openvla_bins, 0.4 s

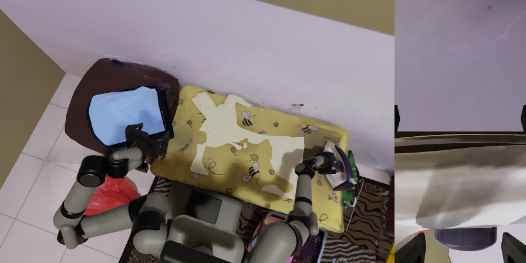R 684 171 1112, 87 24 42, 10 -94 34, 55. L -143 -4 748, 22 -54 81, -95 -29 7, 89. Camera 1181, 0 -28 -96

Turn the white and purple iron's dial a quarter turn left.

128 128 128 128 128 128 156 128 128 128 128 128 128 252
